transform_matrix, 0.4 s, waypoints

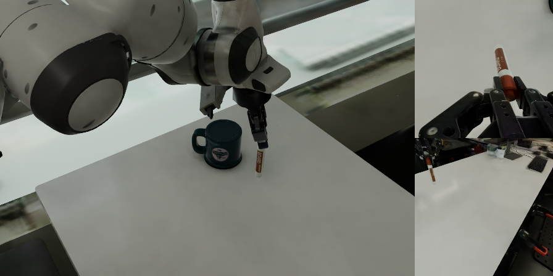R 683 118 193, 18 -12 -98, 58 82 1, 19. Camera 119 -518 891, 43 65 -63, 84 -55 0
matrix: -0.796 0.577 0.183 0.683 0.566 0.816 -0.115 0.118 -0.216 0.012 -0.976 0.193; gripper: 0.019

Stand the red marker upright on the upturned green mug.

matrix: -0.788 0.590 0.176 0.697 0.575 0.808 -0.131 0.234 -0.219 -0.002 -0.976 0.237; gripper: 0.000
